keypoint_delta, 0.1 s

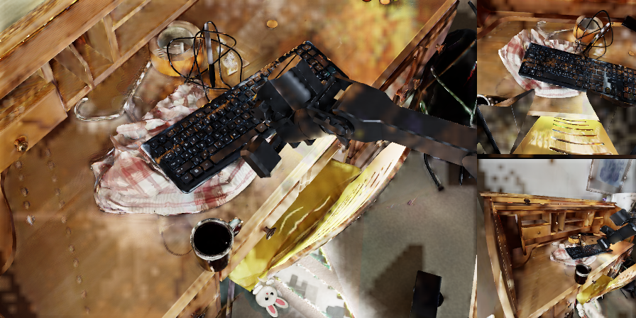R 48 902 594, -49 79 37, 59 -1 81, 86. Camera 1049, 0 86 51, 100 0 0

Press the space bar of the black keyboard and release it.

R507493495501500505496500497
